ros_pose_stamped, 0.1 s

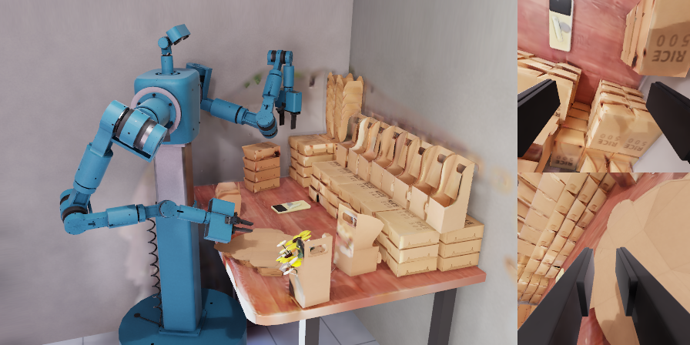R 315 -192 104, 87 35 -35, -3 -68 -73, 18. L 422 400 335, 0 0 -100, -66 75 0, 72. Camera 512 -1778 896, -9 93 -34, 99 10 0
right_pose: {position: {x: 0.3152, y: -0.1915, z: 0.1044}, orientation: {x: -0.796, y: 0.211, z: -0.456, w: 0.338}}
right_gripper: {position: 0.0182}
left_pose: {position: {x: 0.4223, y: 0.4000, z: 0.3347}, orientation: {x: 0.353, y: -0.936, z: -0.002, w: 0.001}}
left_gripper: {position: 0.0720}

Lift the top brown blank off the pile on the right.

right_pose: {position: {x: 0.3014, y: -0.1933, z: 0.1027}, orientation: {x: -0.784, y: 0.229, z: -0.454, w: 0.355}}
right_gripper: {position: 0.0167}
left_pose: {position: {x: 0.4222, y: 0.4000, z: 0.3348}, orientation: {x: 0.353, y: -0.936, z: -0.003, w: 0.001}}
